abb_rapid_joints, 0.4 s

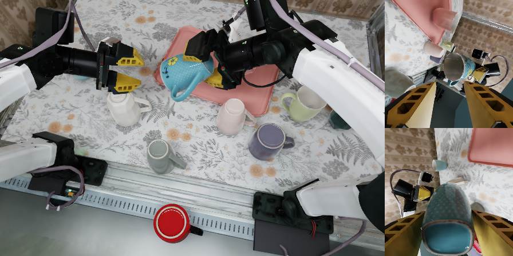R joints 33 80 69 -38 -41 51, 231 -7 240, 2 82 -58, 0 -58 -82, 71. L joints -9 56 36 -24 64 -71, 209 129 215, 21 -93 -31, 43 -19 88, 46. Camera -119 -67 701, 40 8 -91, 20 -98 0
T_ROB_R: MoveAbsJ [33.1,80.4,69.0,-37.8,-40.9,51.2], vmax, fine, tool0;
T_ROB_R: g_MoveTo 70.6;
T_ROB_L: MoveAbsJ [-9.4,55.8,36.4,-24.4,64.1,-71.0], vmax, fine, tool0;
T_ROB_L: g_MoveTo 46.1;

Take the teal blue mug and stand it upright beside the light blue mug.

T_ROB_R: MoveAbsJ [27.7,74.5,57.2,-12.1,-57.2,70.2], vmax, fine, tool0;
T_ROB_R: g_MoveTo 30.3;
T_ROB_L: MoveAbsJ [-16.8,50.1,23.1,18.1,63.9,-98.7], vmax, fine, tool0;
T_ROB_L: g_MoveTo 46.5;
